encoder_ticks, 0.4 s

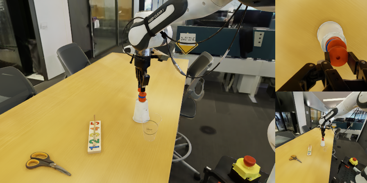R joints -28 21 15 -104 -8 126 -69, 620 -171 180, 1 -4 -100, -86 51 -3, 36. Camera 90 485 555, 58 -69 -43, -75 -66 3
1724,2286,2218,860,1952,3482,1268,36

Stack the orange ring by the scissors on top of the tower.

1708,2296,2221,876,1976,3463,1228,0
